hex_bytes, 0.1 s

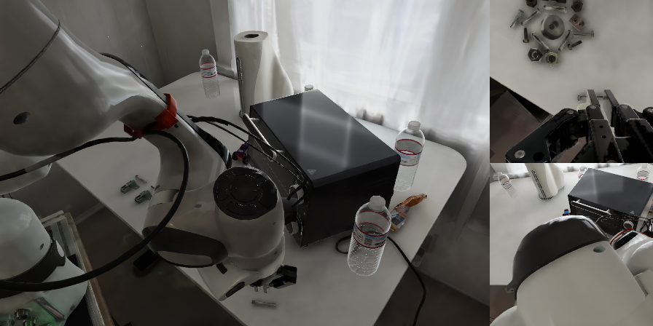R -19 586 358, 1 97 26, 99 3 -16, 13. Camera 647, -5 62 78, 100 9 0

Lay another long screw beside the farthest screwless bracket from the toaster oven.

78E8907F37CB807875DAE
